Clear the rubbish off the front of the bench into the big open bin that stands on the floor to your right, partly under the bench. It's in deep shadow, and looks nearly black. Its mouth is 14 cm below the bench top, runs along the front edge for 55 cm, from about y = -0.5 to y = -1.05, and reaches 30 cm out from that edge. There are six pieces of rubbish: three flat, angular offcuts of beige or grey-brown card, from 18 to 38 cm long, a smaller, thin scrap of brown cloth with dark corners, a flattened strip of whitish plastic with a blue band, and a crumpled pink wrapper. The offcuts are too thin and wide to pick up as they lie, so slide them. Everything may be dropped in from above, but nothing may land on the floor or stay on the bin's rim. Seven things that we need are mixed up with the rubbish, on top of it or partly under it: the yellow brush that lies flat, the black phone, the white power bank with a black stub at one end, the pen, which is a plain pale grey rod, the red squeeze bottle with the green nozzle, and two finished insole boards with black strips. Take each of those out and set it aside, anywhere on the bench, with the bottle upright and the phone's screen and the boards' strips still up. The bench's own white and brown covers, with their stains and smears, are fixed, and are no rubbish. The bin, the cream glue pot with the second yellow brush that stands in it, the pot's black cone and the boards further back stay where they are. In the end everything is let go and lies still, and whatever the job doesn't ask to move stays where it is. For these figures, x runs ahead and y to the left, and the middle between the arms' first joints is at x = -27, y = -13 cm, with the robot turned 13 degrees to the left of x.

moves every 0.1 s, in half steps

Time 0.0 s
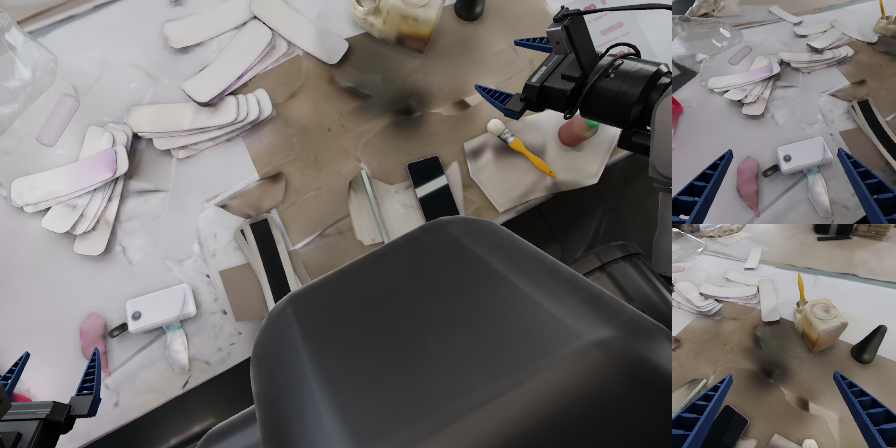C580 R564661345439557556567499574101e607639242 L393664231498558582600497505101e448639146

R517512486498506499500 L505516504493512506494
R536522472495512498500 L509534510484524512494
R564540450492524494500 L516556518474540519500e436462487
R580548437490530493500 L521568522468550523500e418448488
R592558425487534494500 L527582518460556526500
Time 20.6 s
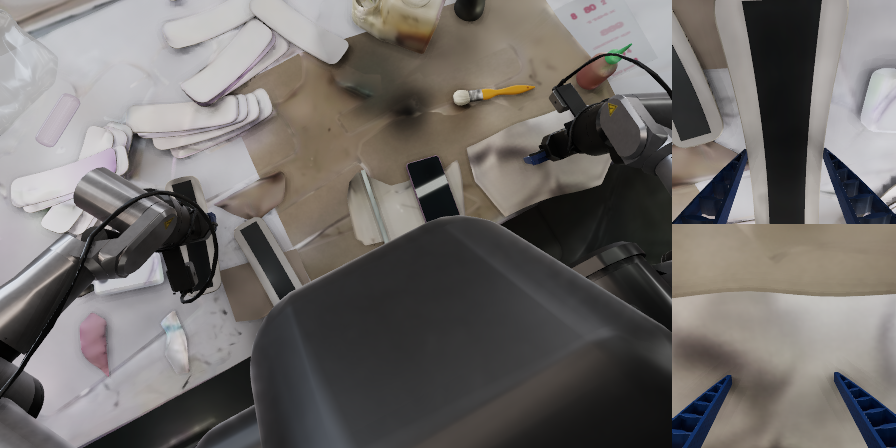C580 R614725329493599515592500539100e616624261 L424712282500600499403500476072e403611228

R540502470
R541504468
R541504468
R539504467
R539504467
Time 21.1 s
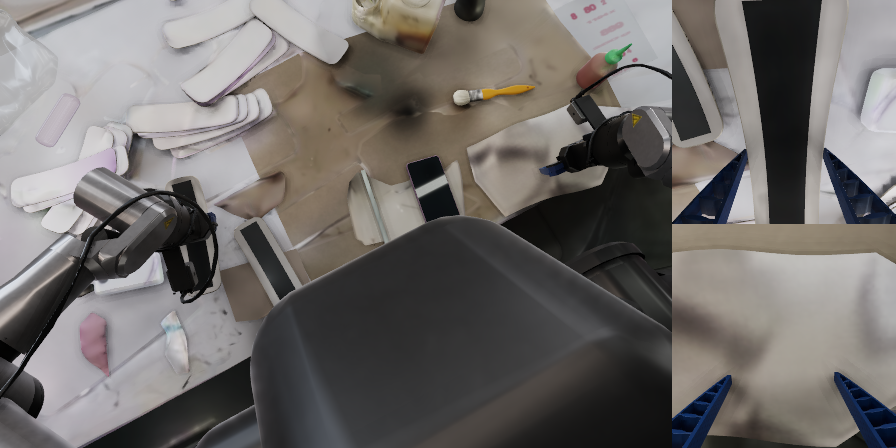C580 R623725323493599516592500539101e618622256 L424712282500600499403500476072e403611228

R540502465
R541502466
R531490465
R521478463
R515458472
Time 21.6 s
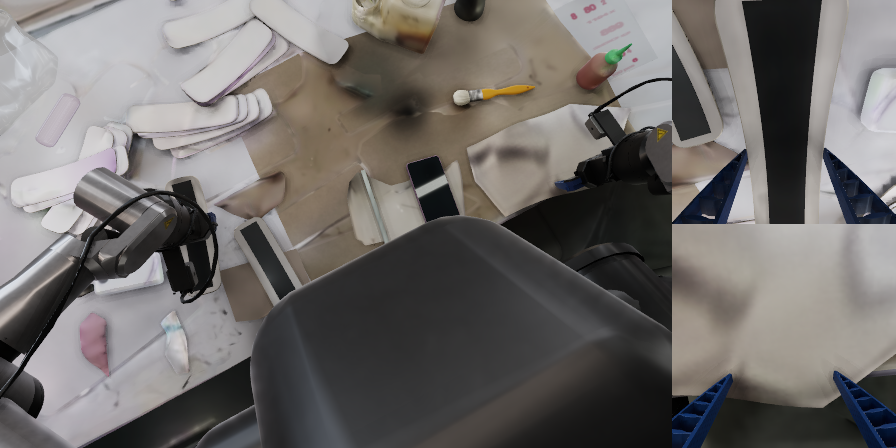C580 R629722314493599515592500538101e621619250 L424712282500600499403500476072e403611228

R512440483
R507458494
R506488496e501498492
Re497508497
hold
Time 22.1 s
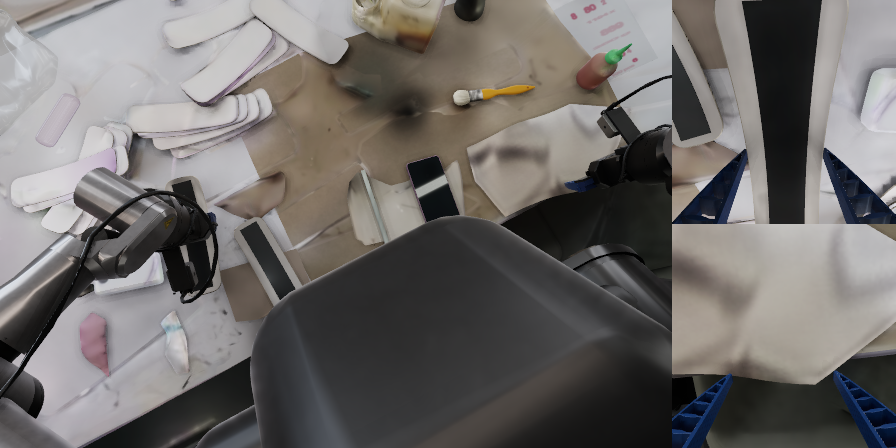C580 R630716312494599514592500538101e623615247 L424712282500600499403500476072e403611228

hold
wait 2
R488482512 L480500511
R474464524 L461500524
R441472555 L436512541
R416492574 L423524549503496499490
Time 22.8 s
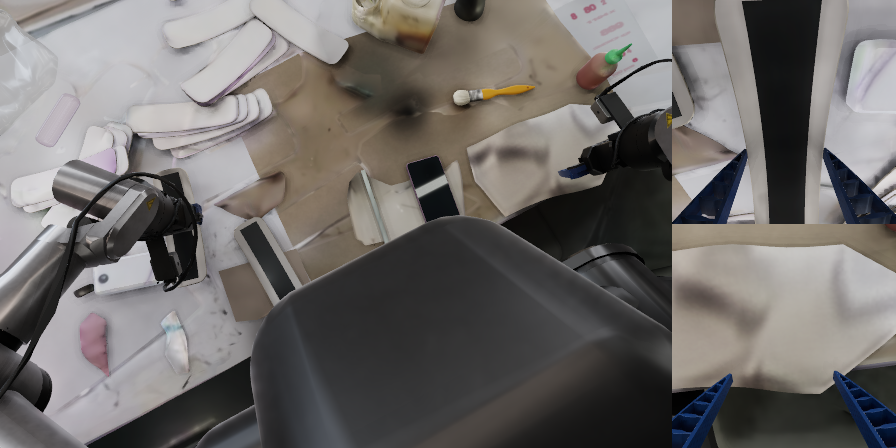C580 R625712317495599514593500537101e623613250 L417713287500600499403500477072e404612230

R392500594 L450542528
R389502597 L486556507
R392510594 L503554493
R397520590 L497542492
R421526565 L498522495497500501516
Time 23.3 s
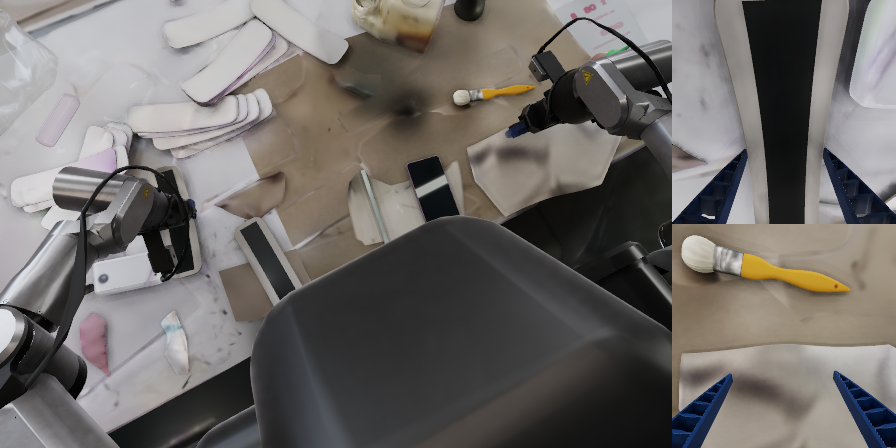C580 R600714340495599514593499538101e614622270 L411723291500600501403501475072e410619233

R444528547 L501510494497500501516
R476518520 L500504496500500500512
R489506506 L498504495
L498504495
L500504496
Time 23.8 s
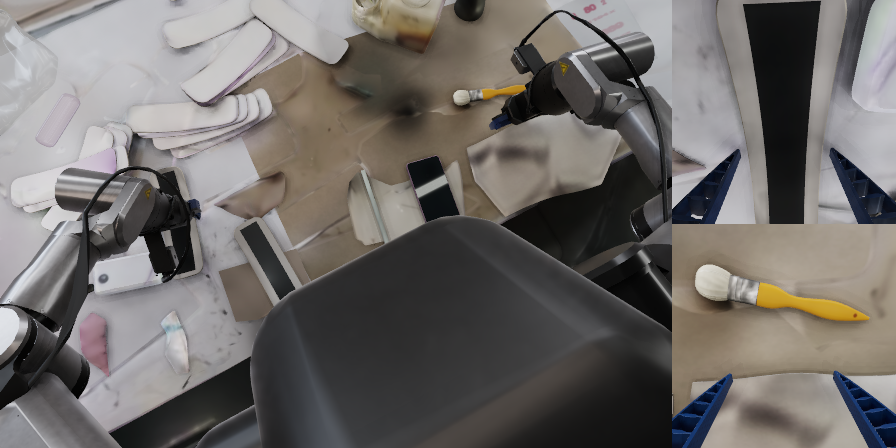C580 R593718346494599515592500538101e608625276 L411724291500600500403500475086e410619233

L500502496
hold
hold
hold
hold
R500506500498498499500e497502503
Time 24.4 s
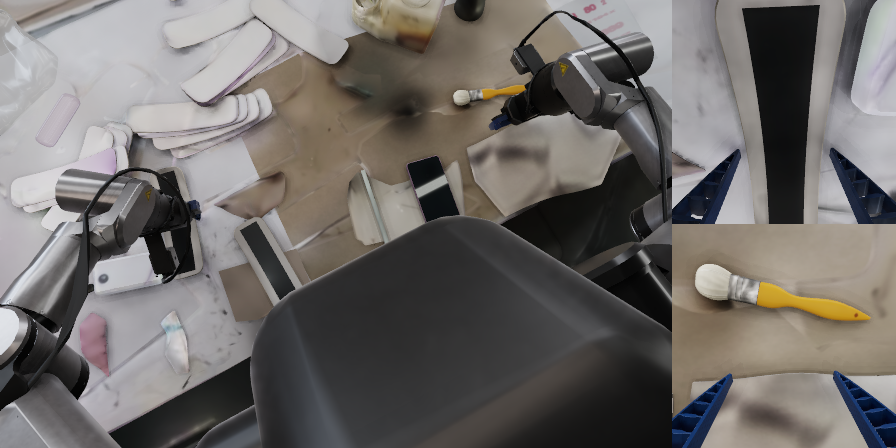C580 R593718346494599515592500538101e608626276 L411725291500600500403500475086e410619233

R501520498498496499500e492510503
R499524497e491512500
R499514497e496506498
hold
hold
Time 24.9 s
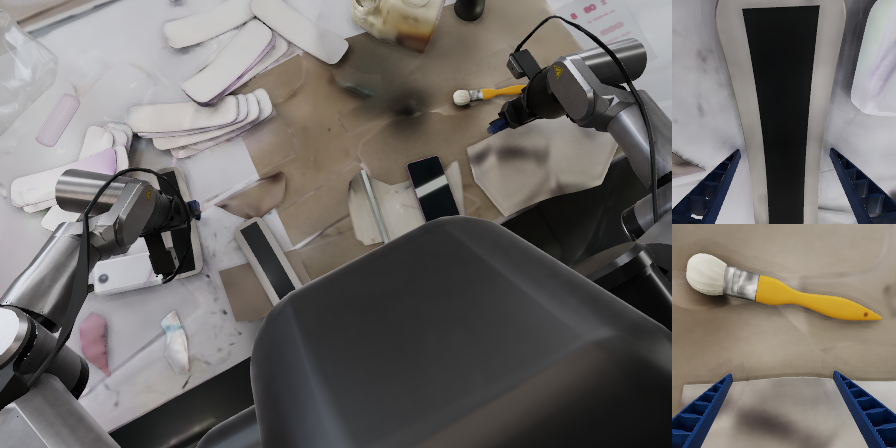C580 R593722345494599514592500540101e606627276 L411725291500600500403500475086e410619233

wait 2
R497512501 L500472500
R496524500502498501500 L500442500
R496520498 L536428488500494500508
R499510497 L576428472500488500508
R500504500 L610460450500488500505
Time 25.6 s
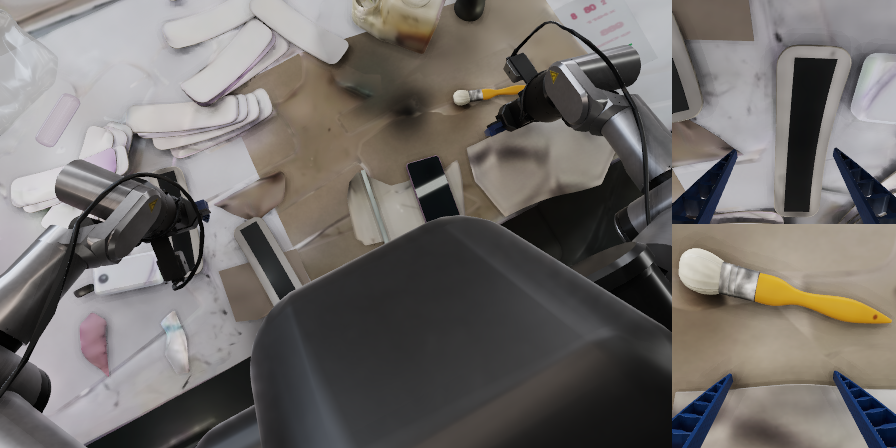C580 R593725345494599515591500541101e605629276 L421712285500600500406500467093e404612229

R498506499 L620488442502486501500
R500506500 L631502431500484500500e506528492
R500504500 L632504430498484499500e517540501
R499504497 L631508436499486497500
R499504497 L624512439501488498500
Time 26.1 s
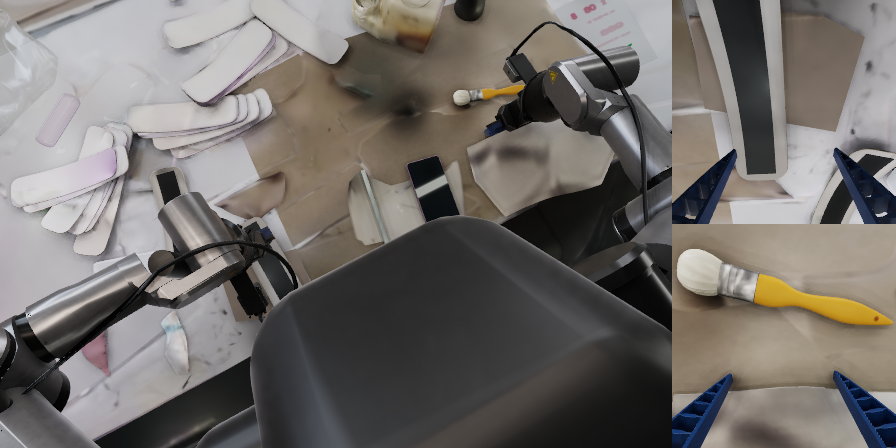C580 R593725345494599515591500541101e605629277 L450712271499600500412499452094e406617229

R499504497 L592516451499494497500
R499504497 L566520466
R500504496 L528512486e515500520
R500504496 L512504492e506490516
R500504496 L498496505
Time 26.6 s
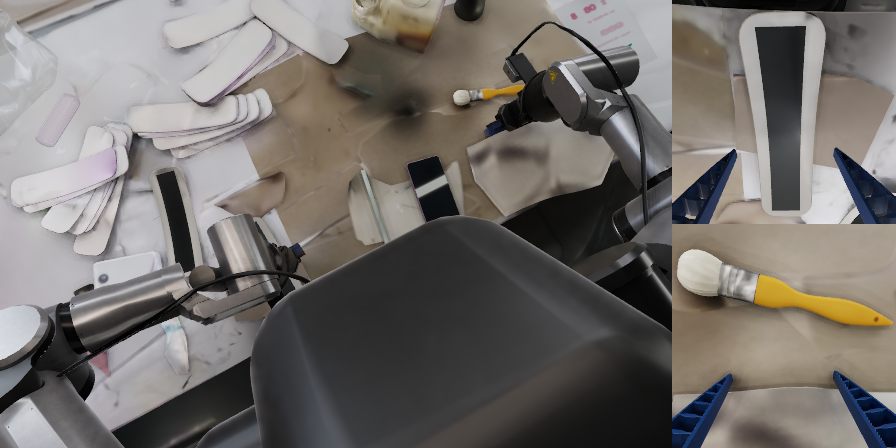C580 R593725346494599515591500541101e605629277 L464715263501600499413500450094e412622233

R500504496
R500504496
R500504496
R500504496
R500504496
R500504496
R500504496
R500504496
R500504496
R500504496
R500502496 L498512504
R500498496 L495524506502498501500
R504500486 L497532503
R512500479 L499534497e509504509
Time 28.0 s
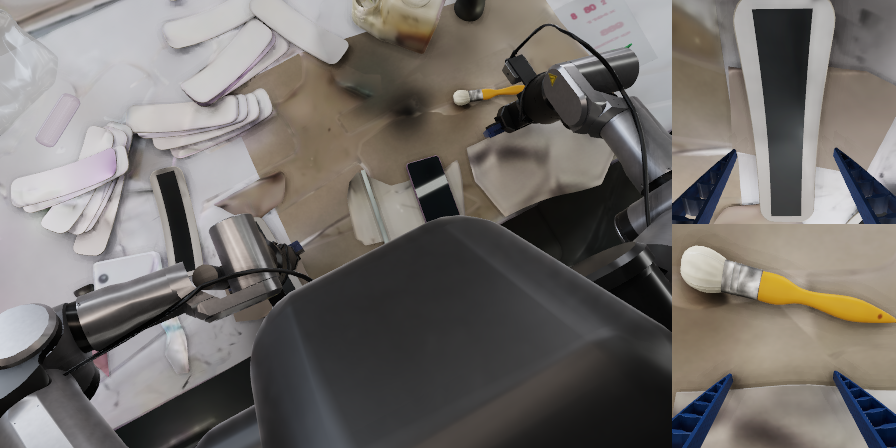C580 R593725345493599515591500541101e605629276 L463718265500600501414500449094e412623233

R518500473 L499532497e509502510
R521500472 L496528500
R525500469 L498518499
R529498469 L500510496
R528498471 L501506498
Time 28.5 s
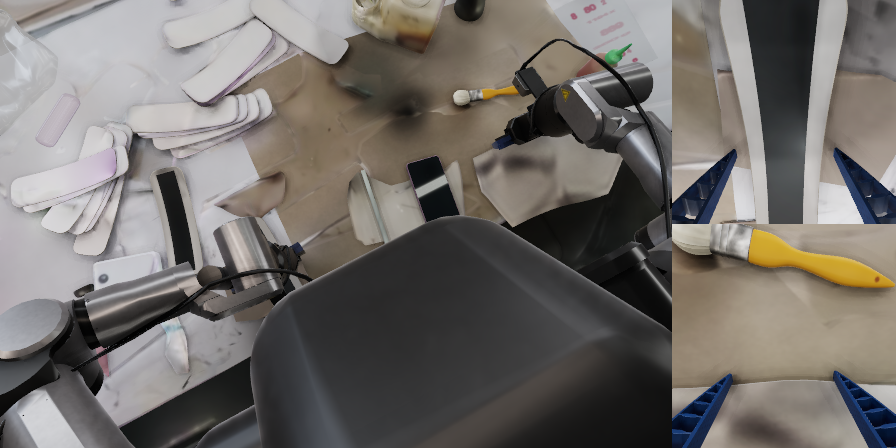C580 R598725338493599515591500541101e610627270 L463724265500600500414500449094e414624234

R525498474 L501508498
R515498485 L499508497
R508500492 L499508497
L499504497
Le502496505
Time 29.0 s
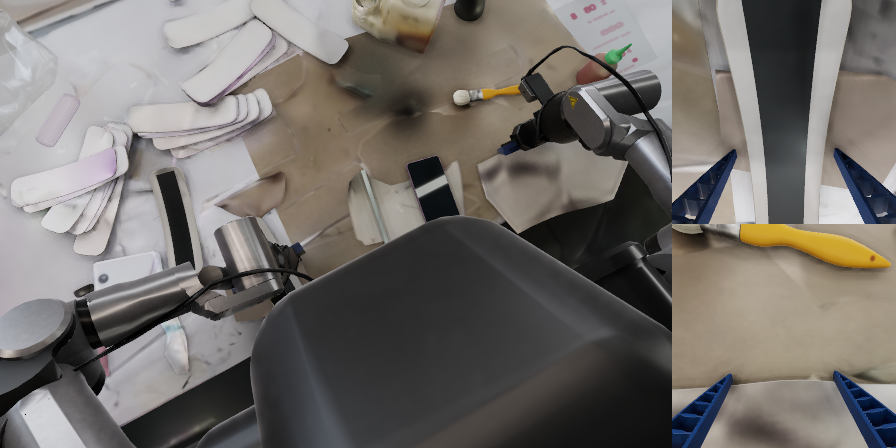C580 R600725335493599515591500541101e612626268 L463725265500600500414500449094e414625234

Le502496505
hold
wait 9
L501500498
L501498498
R506500492 L501498498498500499463
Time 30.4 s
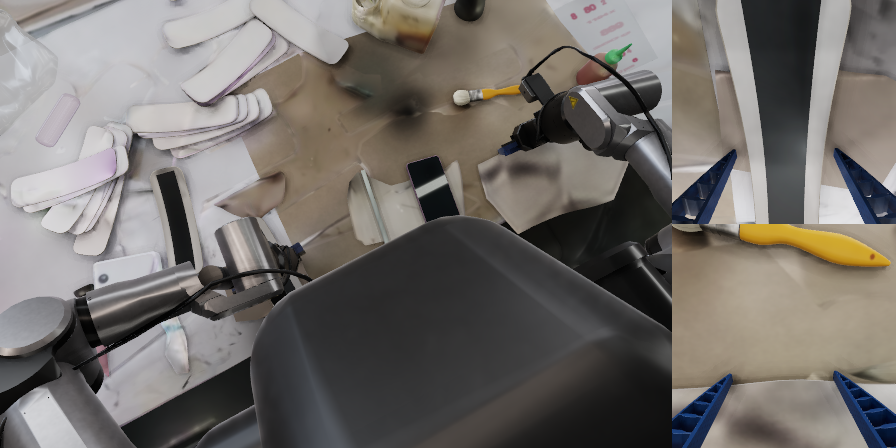C580 R600725335494599515591500541101e612626267 L463725264500600500414500450088e414624235

R510500483 L501500498498500499463
R518500475 L499500502500500500476
R520500474 L498500504502500501485
R523500473 L500472504502500501485
R523502473 L501446503500500500485
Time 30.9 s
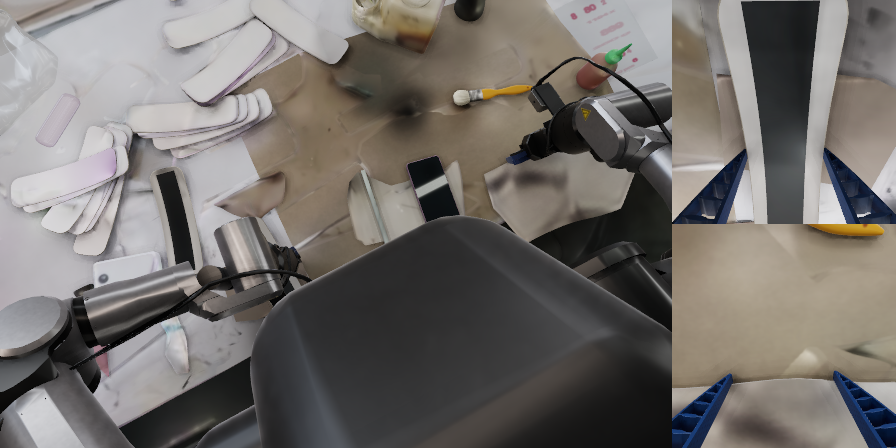C580 R604725330493599515591500541101e615624263 L463723264500600500414499450073e414623235

R524502471 L500434504
R522500470 L499438506
R522502470 L500464504
R522502470 L500488504e500476515
R521502472 Le502478514
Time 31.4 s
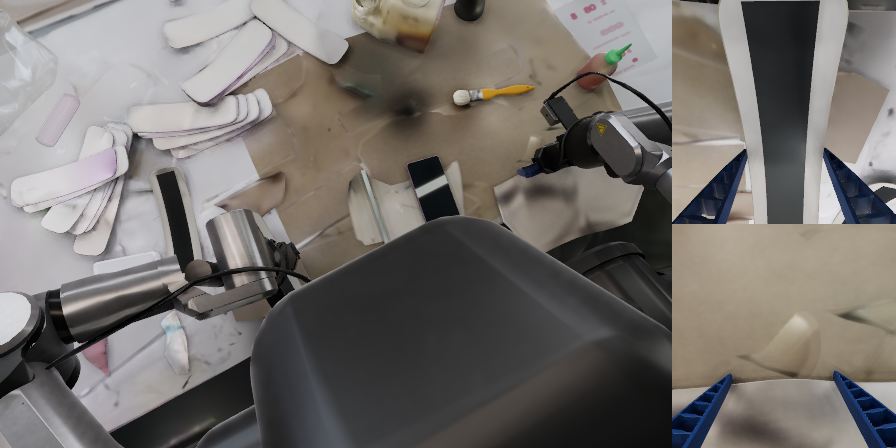C580 R610725323494599515591500541101e618622257 L464712264501600500414500449073e411616237

R522502470 L496498500
R521502472
R520502470
R520502470
R520502470 Le502486510
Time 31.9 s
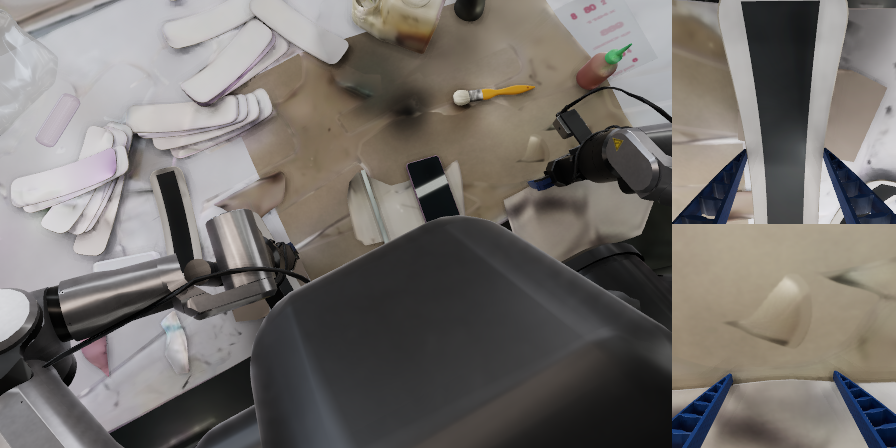C580 R616725315494599515591500541101e621619251 L463712264500600500414500449073e411614238

R520502470 Le503484512
R520502470
R519490467
R516478463
R512458473
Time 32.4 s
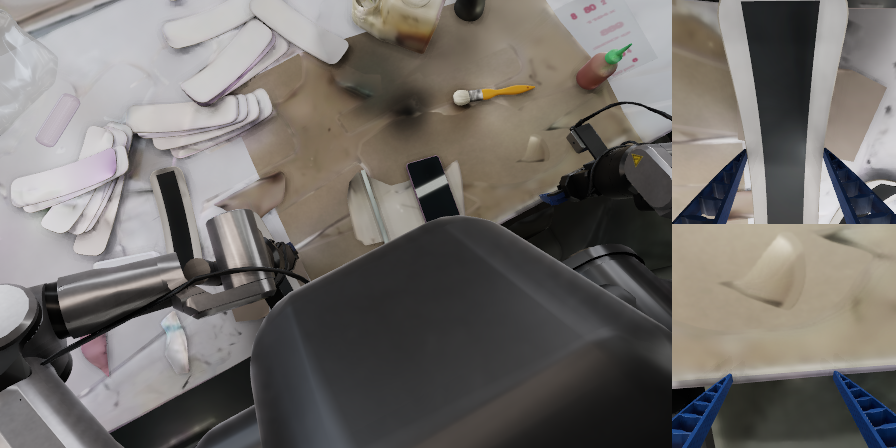C580 R620722307493599514591500540101e623614245 L463712264500600500414500450073e411613239

R509442484
R504460495
R502488496
hold
hold
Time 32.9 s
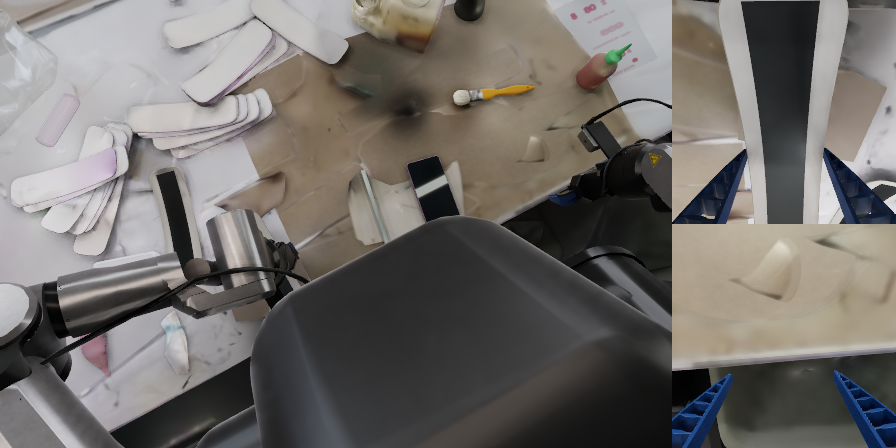C580 R621716306494599514591500541101e625609242 L463712264500600500414500450073e412613239

hold
R488488501 L474500495501502503490
R480476500498500499500 L448500490501506503490
R465476500496502498500 L403500483500508504490
R450484500 L378500479501510507490
R430492500496500498500 L361500473500508509490
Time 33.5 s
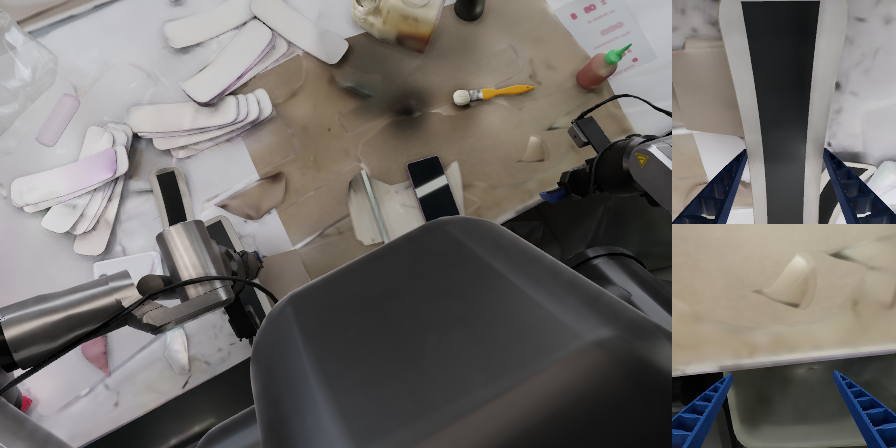C580 R613712306495599512592500538101e625607244 L443712261497600501410497457072e402606228

R420496497494502499500 L363500469501510507490e450470410
R408498501496502500500 L358500470501510507490e458474407
R405500502496502498500 L359500472501508507490
R401502502496502500500 L356498473501508507490
R403500503496502500500 L355500471500508509490
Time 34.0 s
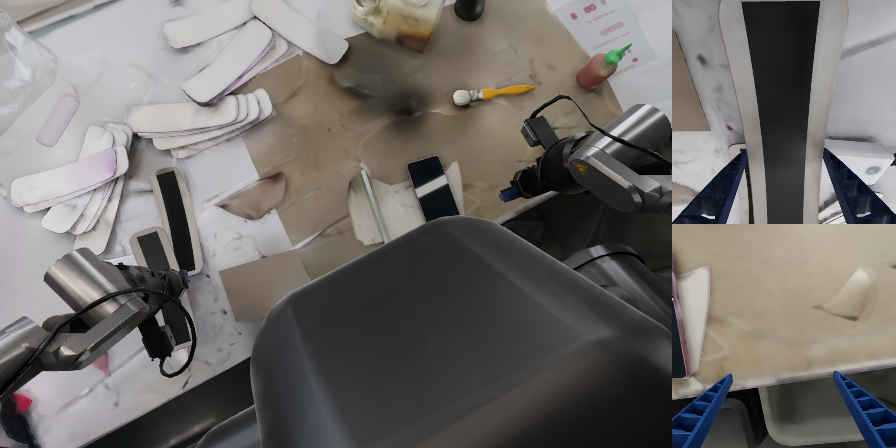C580 R591712305498600507594499534101e623613251 L408711255491600503406493468072e393597208

R401502502496502500500 L354502468500508509490
R401502502496502500500 L356500469501508507490e493490447
R400502504496502500500 L355500466500508509490e495498452
R398500503496502500500e465530570 L355498471500508509490
R403506503497502503500e462522571 L357498471501508507490
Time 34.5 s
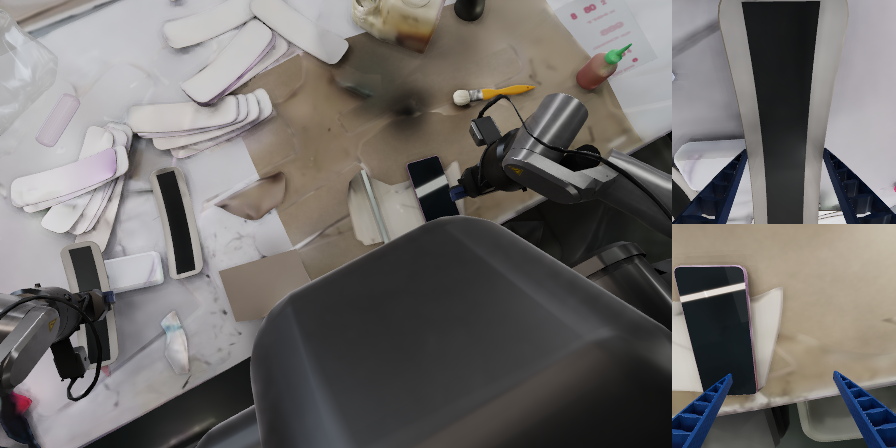C580 R568713304499600502596500529101e615624263 L372711248486599505403487479072e392595198

R415510504496498500500 L355498472501508507490
R427516502 L358502470500508509490
R430516504499500502500 L364504472501508507490
R450516500e470512539 L410532480e509566509
R461516500e477500538 L456556487501496503490e515574515
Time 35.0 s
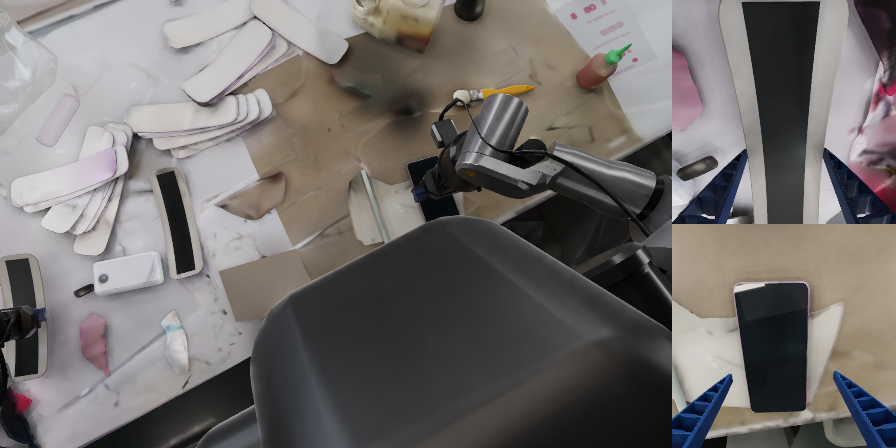C580 R553716304499600500596501528101e606631272 L342713243480598507403481486072e393602199

R483510503 L494560493
R490504502 L494542493
L496520498500500500516
Re500488515 L497506497500500500516
Re500488515 L497500497499498502512
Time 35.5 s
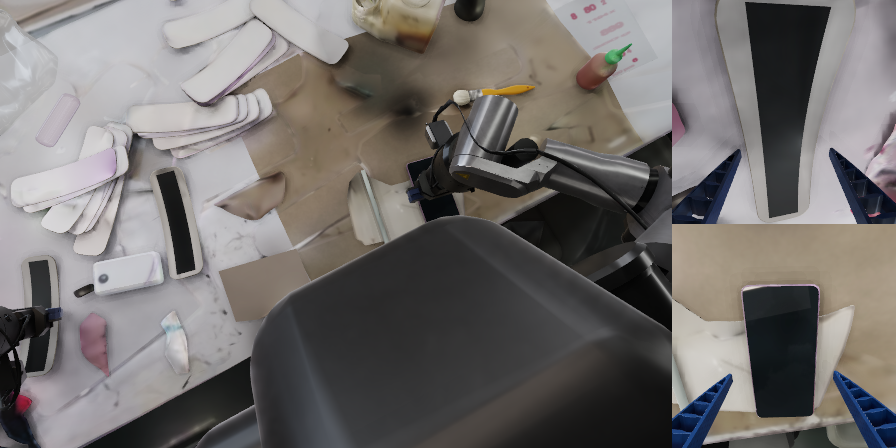C580 R550718304499600500596501529101e605630276 L342722243481598508403482486086e395612202

L498500495
hold
L496498498
hold
hold
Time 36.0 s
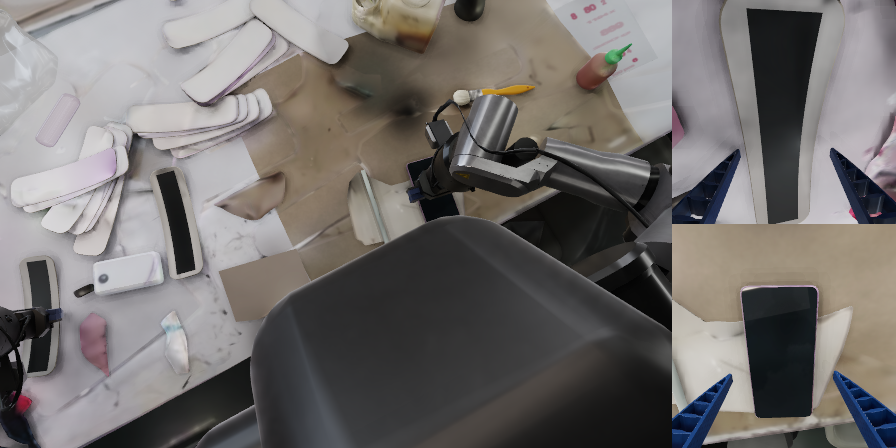C580 R551718304500600500596500529101e605629276 L342722242480598507403482486087e395611202

hold
hold
hold
R498514499 L501482498
R498528499 L503464499
R497534497 L517458492500502496500
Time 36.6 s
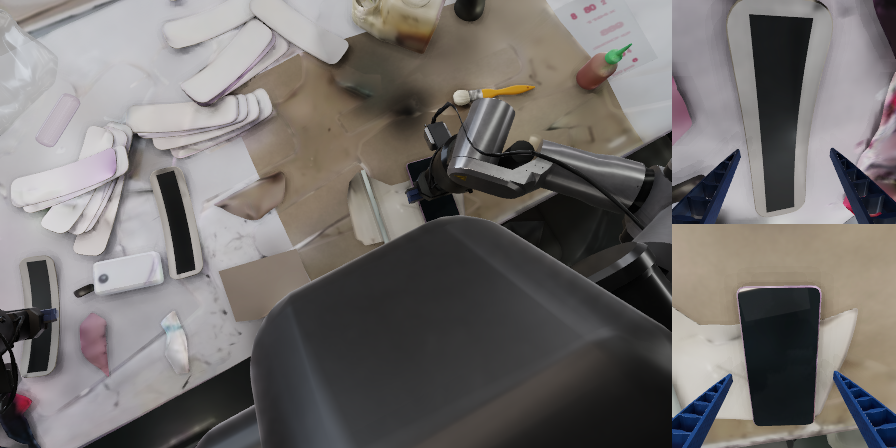C580 R551721304500600500596500529101e604630276 L342717242481598507403482485087e394607200

R498534499 L533464486498502490500
R498520499498500499460 L553470473495500487493
R499506497498500499460 L568474471494500484493
R498500499500500500473 L575494463492502483495
R498500499500500500484 L577510464494500484500
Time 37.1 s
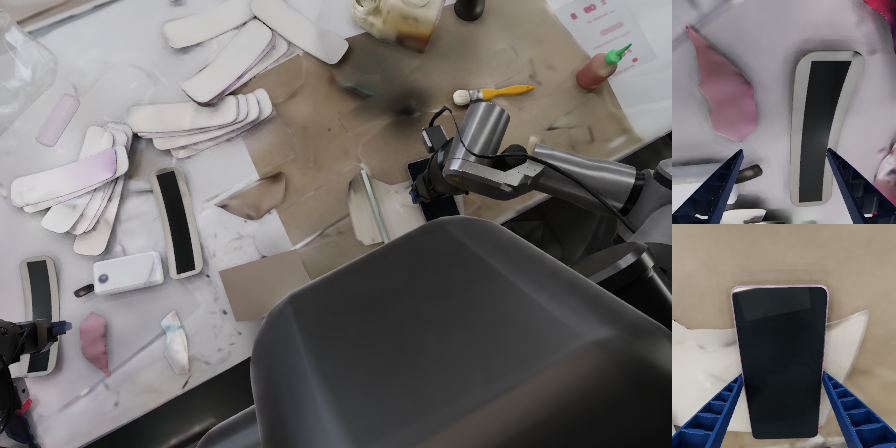C580 R550724304500600500596500529077e603631276 L357712236493600503401493486080e392597193

R498474499500500500484 L571520464495500487500
R498446499500500500484 L559520465494500489500
R500436504e519460522 L546520475496500494500
R500440504e516458523 L538522480
R502464505 L522514486e501510487
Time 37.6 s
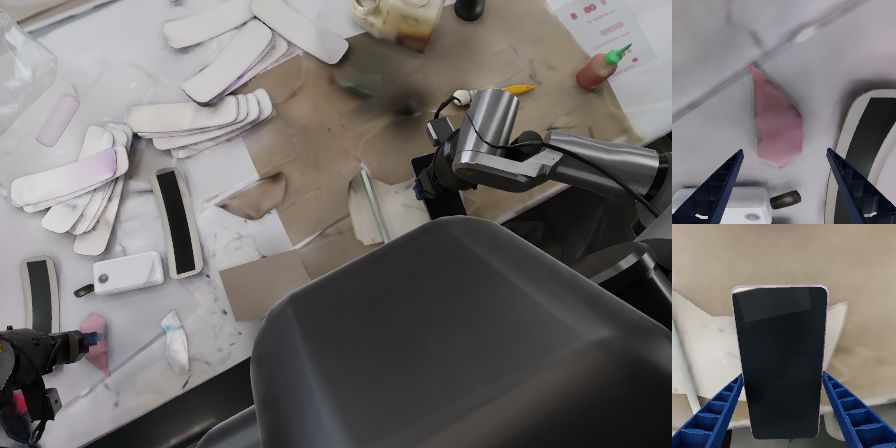C580 R550713303500600499596500528077e606626279 L369716230499600501401499486080e392596190

R499488506 L509506489e502510490
hold
hold
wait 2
R493498521500482500490 L500516504499504497500
R486500542500462500490 L498532510499506497500
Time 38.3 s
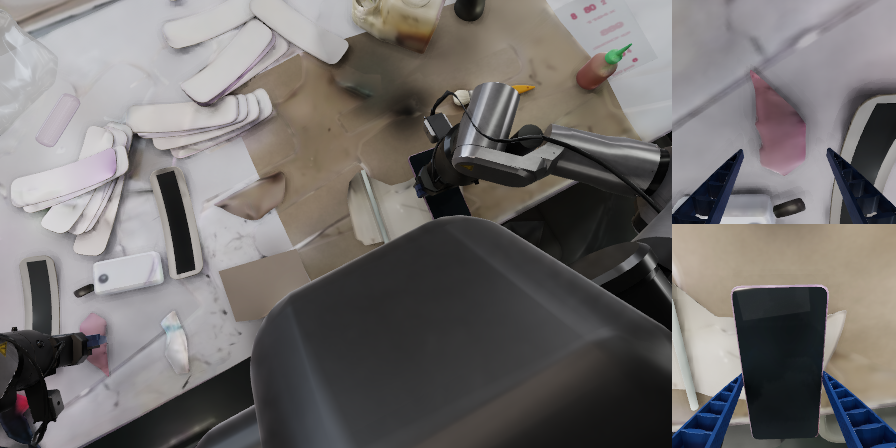C580 R550712306500600499592500538077e605624281 L370718230500600500401500488080e392599189

R478500573502440501490 L499538508
R472500593502422501490e455476567 L501538503
R467496608502416501490e444472571 L501524498500500500460
R469494613503414499490 L502508496500500500460
R466496612503414499490 L499502497500500500460
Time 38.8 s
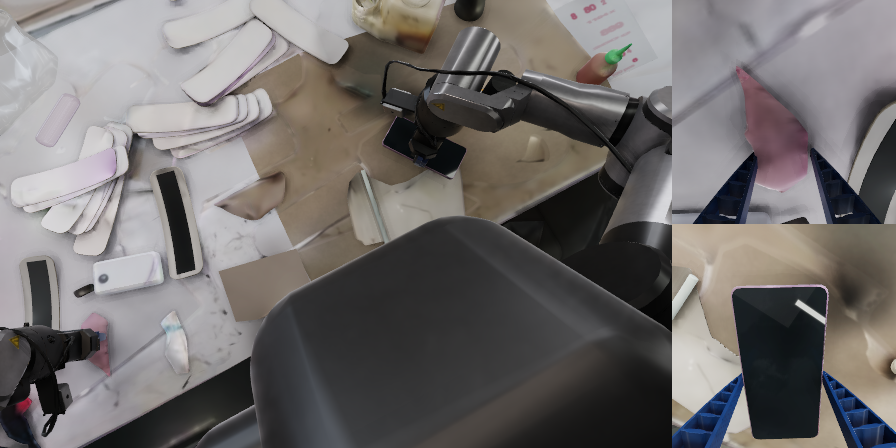C580 R543712330501600499541501591077e592621295 L370724231500600500401500489049e393604191

R465498607502414501490 L499502497500500500460
R465504607502416501490 L501502498500500500460
R467510608502416501490e404490543 L501502498500500500460
R476536568500448500490e419504525 L501474498
R490558537503478499490 L501448498
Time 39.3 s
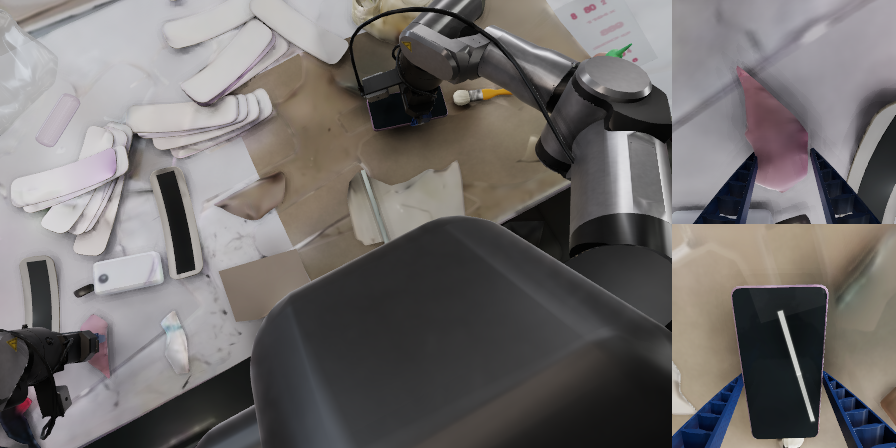C580 R536717352500600500478499598077e573621304 L370721230500600500401500489049e392602190

R498558505498494499490 L497436503
R501542498 L499438508
R500520500500500500515 L499464508
R498508499500500500515 L497486507
R503502499501500498512 L500498504
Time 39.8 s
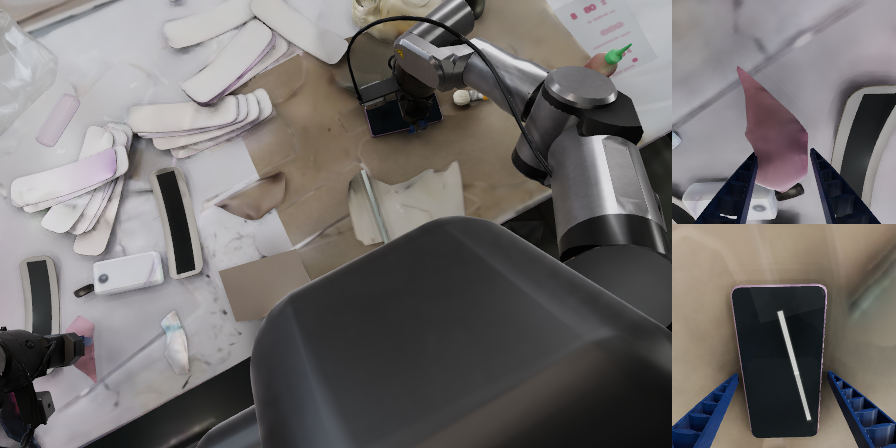C580 R536724353500600500477500597090e567625303 L370712230500600500401500489049e392594187

L500498504
L500498504
R503502499 L500498504
L500498504
hold
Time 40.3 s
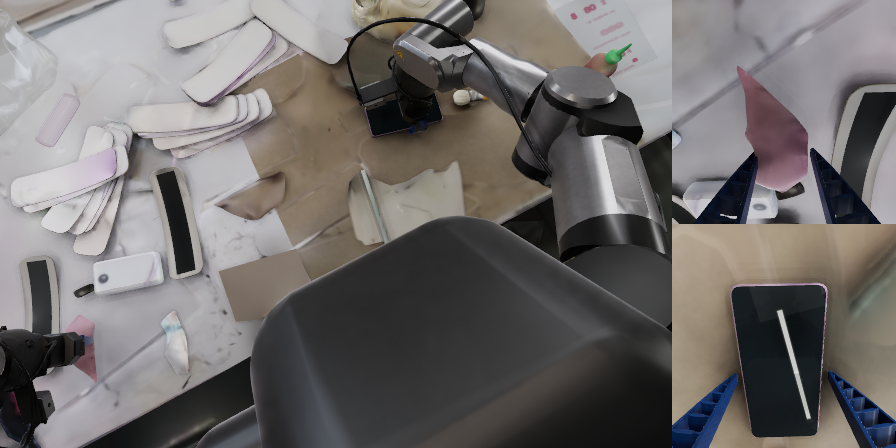C580 R536724353500600500477500597091e568625303 L370712230500600500401500489049e392594187

hold
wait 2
R501482498 L525500509500498500490
R501462498 L550500516500496500490
R499452488500486500500 L589500526498496499490
R491452476499474502500 L612500533498494499490
